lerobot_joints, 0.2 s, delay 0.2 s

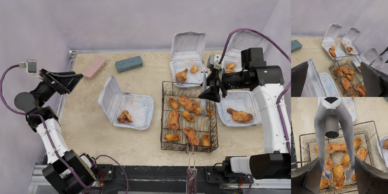R joints 1 76 88 -74 -59 -58, 254 -165 323, 20 87 -46, 97 -24 -3, 51. L joints 39 61 43 46 74 -63, 292 317 376, 80 -59 13, -54 -62 57, 87. Camera -157 3 986, 50 6 -87, 3 -100 -5
{"right_j1.pos": 1.2, "right_j2.pos": 76.4, "right_j3.pos": 88.0, "right_j4.pos": -73.9, "right_j5.pos": -59.3, "right_j6.pos": -57.6, "right_grip.pos": 58, "left_j1.pos": 39.0, "left_j2.pos": 60.8, "left_j3.pos": 43.3, "left_j4.pos": 45.8, "left_j5.pos": 73.9, "left_j6.pos": -62.5, "left_grip.pos": 98}

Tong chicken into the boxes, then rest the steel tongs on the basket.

{"right_j1.pos": 2.0, "right_j2.pos": 76.1, "right_j3.pos": 89.5, "right_j4.pos": -73.9, "right_j5.pos": -57.1, "right_j6.pos": -56.0, "right_grip.pos": 30, "left_j1.pos": 39.0, "left_j2.pos": 60.8, "left_j3.pos": 43.3, "left_j4.pos": 45.8, "left_j5.pos": 73.9, "left_j6.pos": -62.5, "left_grip.pos": 100}
